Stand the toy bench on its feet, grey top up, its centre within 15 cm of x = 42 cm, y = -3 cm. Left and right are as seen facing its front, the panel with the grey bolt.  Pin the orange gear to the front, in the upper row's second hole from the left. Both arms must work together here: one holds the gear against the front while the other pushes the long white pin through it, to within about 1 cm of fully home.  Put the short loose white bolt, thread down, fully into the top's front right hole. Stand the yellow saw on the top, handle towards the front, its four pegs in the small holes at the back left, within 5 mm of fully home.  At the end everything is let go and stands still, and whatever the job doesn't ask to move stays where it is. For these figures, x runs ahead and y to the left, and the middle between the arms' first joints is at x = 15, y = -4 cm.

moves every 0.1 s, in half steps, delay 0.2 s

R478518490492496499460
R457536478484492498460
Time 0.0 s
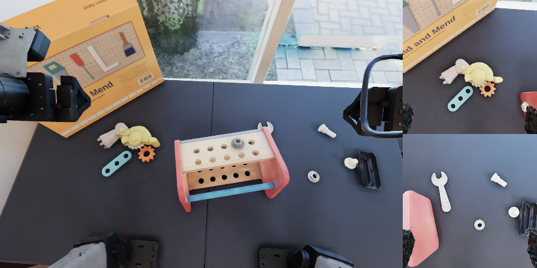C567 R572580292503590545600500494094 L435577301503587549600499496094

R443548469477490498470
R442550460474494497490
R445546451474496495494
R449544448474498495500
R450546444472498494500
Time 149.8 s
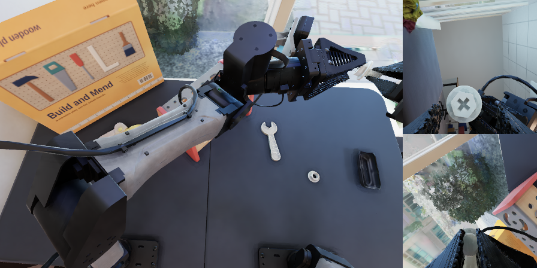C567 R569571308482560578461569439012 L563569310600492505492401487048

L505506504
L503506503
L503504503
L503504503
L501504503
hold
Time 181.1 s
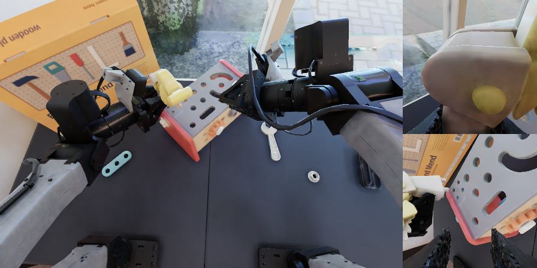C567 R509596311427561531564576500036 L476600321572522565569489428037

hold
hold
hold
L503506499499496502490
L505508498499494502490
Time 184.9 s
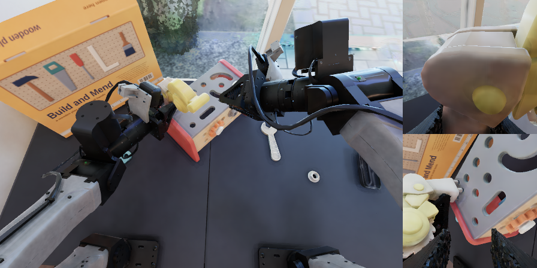C567 R509596311428561531565576499036 L479606320560523577580494440037

L498504499
hold
hold
hold
L497504501
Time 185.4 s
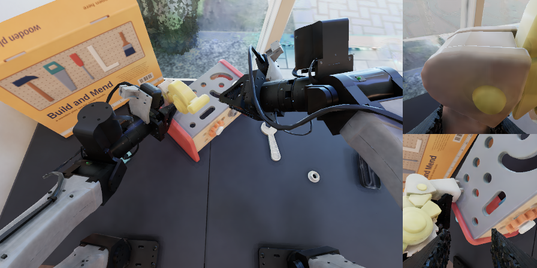C567 R509596311428561531565576499036 L479607320560523577580494440037

L497508501
L497510501
L497512501
L497510501
L497510501
L498506499
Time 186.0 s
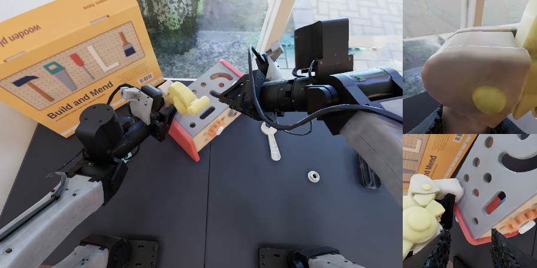C567 R509596311428561531565576499036 L479608320560523577580494440037

L498506499
L498506499
L498508499
L498508499
L498506499
L498506499
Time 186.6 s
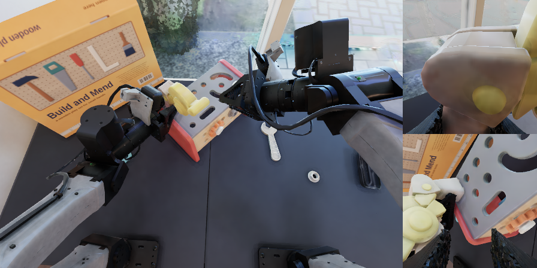C567 R509596311428561531565576499036 L479609320560522577580494440037

L500508500
L501508498
L501506498
L498506499
L498506499
L501506498
L501506498
L501506498497500501521
L498506499497500501521
L501506498497500501519
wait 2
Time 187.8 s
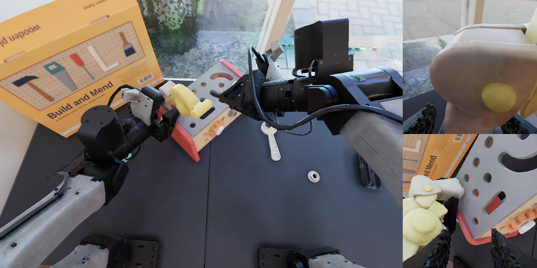C567 R509596311428561531565576499036 L479609320560522577580494440057

hold
L491494490
L482488479
L477484468
L472480465
L476472461
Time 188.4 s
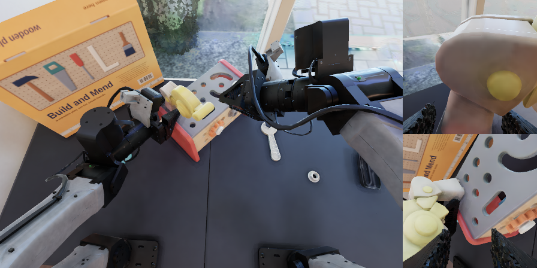C567 R509596311428561531565576499036 L478610318559523577580493441057

L477470458
L478462454500506500500
L477460451500508500500
L488474464497508501500
L499486478497508501500
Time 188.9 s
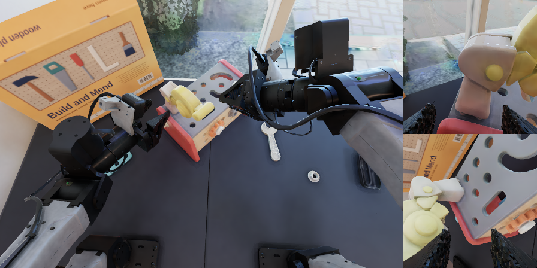C567 R509596311428561531565576499036 L471603312557522579582494443057

L508492490497510501500
L506484496502508501500
L505476498506506500500
L504472501509506499500
L504472501509504499500
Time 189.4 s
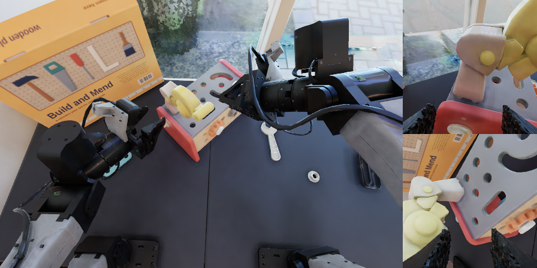C567 R509596311428561531565576499036 L470604308558526577581492442057

L503474503509502499500
L501480503506502500500
L502486501
L500490500
hold
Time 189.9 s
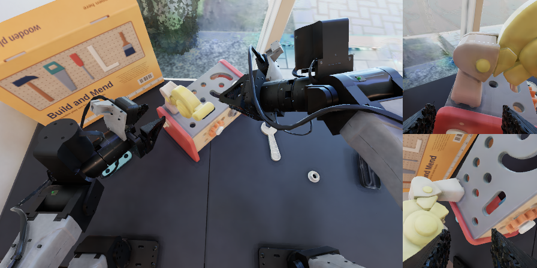C567 R509596311428561531565576499036 L470602308560524576580493440057

hold
hold
hold
hold
hold
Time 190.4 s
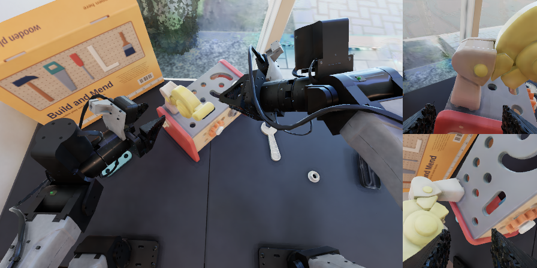C567 R509596311428561531565576499036 L470601308560523576579493439057

hold
hold
hold
hold
hold
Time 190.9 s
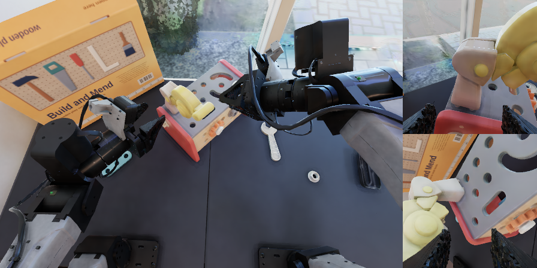C567 R509596311428561531565576499036 L470601308560523576579493439057

hold
hold
hold
hold
hold
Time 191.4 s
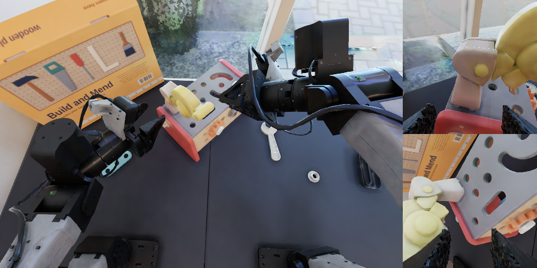C567 R509596311428561531565576499036 L470601308560523577579493440057

done
